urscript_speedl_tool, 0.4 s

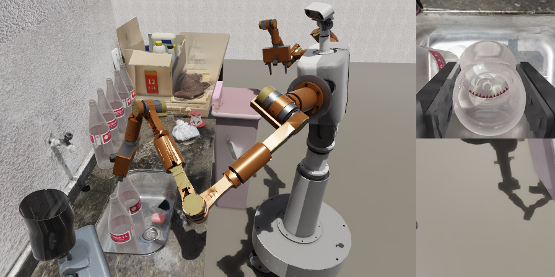R 425 694 1729, 19 97 -15, -86 23 45, 84. L -302 702 800, -32 95 3, 6 -1 100, 29. Base. Head 36 38. Camera 862, 0 56 83, 100 0 0

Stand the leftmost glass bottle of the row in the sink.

speedl(in_tool([0.000, 0.000, 0.000, 0.00, 0.00, 0.00]), a=5) # right
rq_move(0) # right
speedl(in_tool([-0.003, -0.001, 0.021, 0.00, 0.02, 0.01]), a=5) # left
rq_move(255) # left
set_base([0.000, 0.000, 0.000])
set_head([0.00, 0.00])
